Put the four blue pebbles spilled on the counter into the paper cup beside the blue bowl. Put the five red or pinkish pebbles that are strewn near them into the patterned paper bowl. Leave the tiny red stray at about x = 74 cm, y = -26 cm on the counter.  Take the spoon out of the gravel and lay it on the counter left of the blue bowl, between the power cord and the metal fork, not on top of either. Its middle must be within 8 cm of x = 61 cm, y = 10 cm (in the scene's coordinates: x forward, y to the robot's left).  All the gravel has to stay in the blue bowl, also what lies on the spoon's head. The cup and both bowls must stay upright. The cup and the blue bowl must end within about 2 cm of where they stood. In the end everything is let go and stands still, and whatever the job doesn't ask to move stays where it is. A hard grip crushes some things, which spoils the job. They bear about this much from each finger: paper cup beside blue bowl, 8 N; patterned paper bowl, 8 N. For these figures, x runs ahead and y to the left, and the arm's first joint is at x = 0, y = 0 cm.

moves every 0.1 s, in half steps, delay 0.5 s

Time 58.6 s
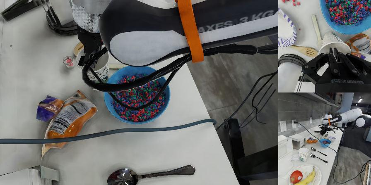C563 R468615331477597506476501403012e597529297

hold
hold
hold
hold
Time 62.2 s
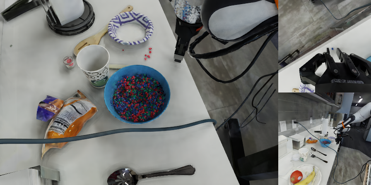C563 R532632349501600500468500405029e621505299

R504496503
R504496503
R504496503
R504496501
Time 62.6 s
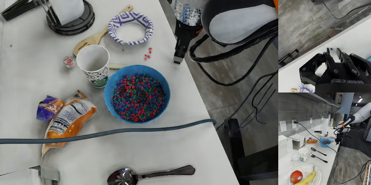C563 R532632348500600500468500405029e621505299

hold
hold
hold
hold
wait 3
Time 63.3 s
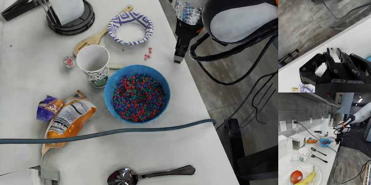C563 R532632349500600500468500405029e621505299

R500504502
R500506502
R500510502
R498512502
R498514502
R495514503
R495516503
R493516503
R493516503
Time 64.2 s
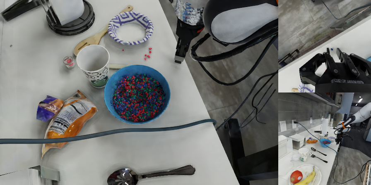C563 R532632349500600500469500405029e621505299

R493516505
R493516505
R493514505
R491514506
